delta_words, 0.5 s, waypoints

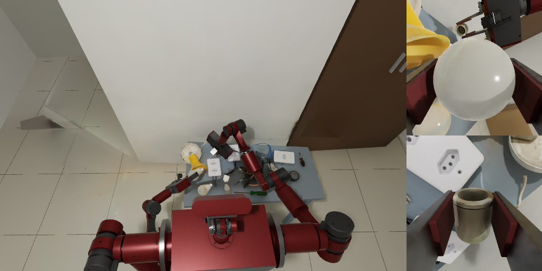R 42 1276 745, -18 97 15, -68 -23 69, 31. L -86 1227 573, 73 20 65, 48 -83 -28, 57. Camera 1382, -2 83 56, 100 3 0

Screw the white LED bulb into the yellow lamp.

R right 10 down 73 away 46 tipaway 6 ccw 1 close 31 L left 14 down 7 near 1 tipnear 9 ccw 2 tipright 8 close 41
